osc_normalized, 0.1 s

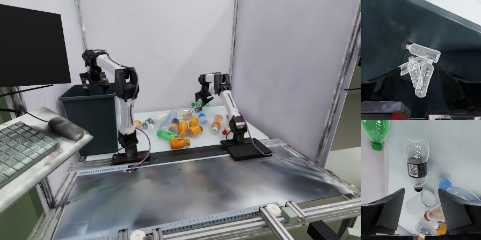R 577 -252 101, 45 -8 -89, -85 -34 -40, 76. L 275 480 320, 65 25 -72, 36 -93 1, 85. Camera -994 251 608, 91 -19 -37, -22 -98 -2

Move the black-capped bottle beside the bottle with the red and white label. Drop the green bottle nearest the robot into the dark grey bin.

[0.002, -0.004, 0.004, -0.006, -0.005, 0.000, -0.74, 0.000, 0.000, 0.000, 0.000, 0.000, 0.000, -0.99]
